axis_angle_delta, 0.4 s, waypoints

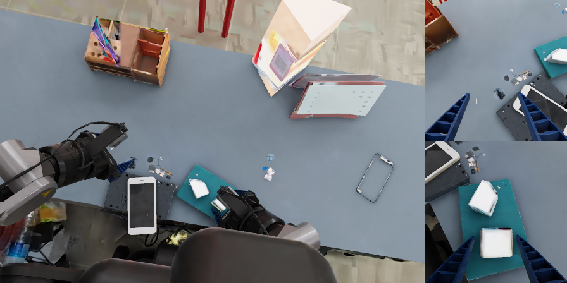R 220 -50 39, 32 49 -81, 84 -54 0, 66. L 298 240 141, 43 -40 -81, -68 -74 0, 75. Camera 149 36 1037, 23 -3 -97, 16 -99 7

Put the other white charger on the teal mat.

right position: -0.8 -1.5 4.5; rotation: 0.53 0.25 -0.81 0.2; gripper: 6.7
left position: 0.0 0.0 0.0; rotation: -0.85 -0.24 -0.47 0.1; gripper: 7.6
